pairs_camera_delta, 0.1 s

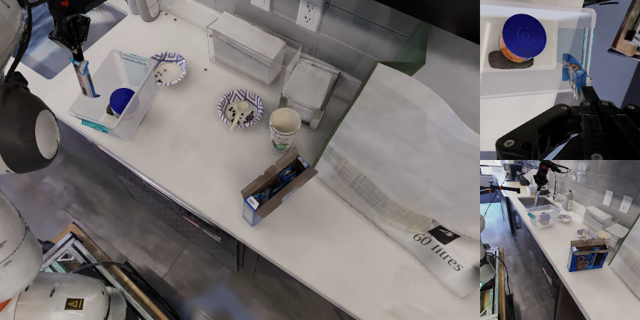R -413 -266 874, -8 70 71, -30 66 -69, 1. Camera 949, 1 -45 -89

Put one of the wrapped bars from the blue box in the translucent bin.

position x=-10 y=-5 z=+7 rotation rx=-1.5 ry=-1.8 rz=+0.9 grip=-1
